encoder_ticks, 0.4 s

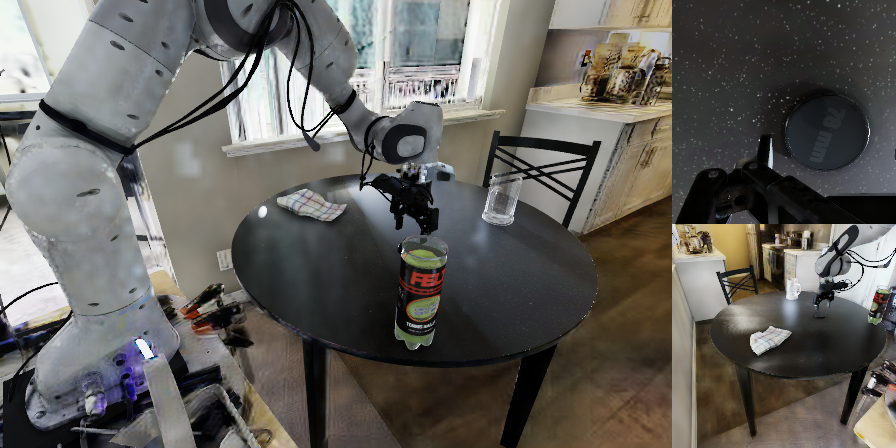R joints -3 38 -8 -99 7 137 -5, 659 -113 57, 0 0 -100, 14 99 0, 87. Camera -7 -556 503, 59 66 -47, 74 -67 -1
2015,2483,1962,922,2131,3601,1989,87

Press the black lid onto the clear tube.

2018,2507,1963,944,2136,3602,2007,88
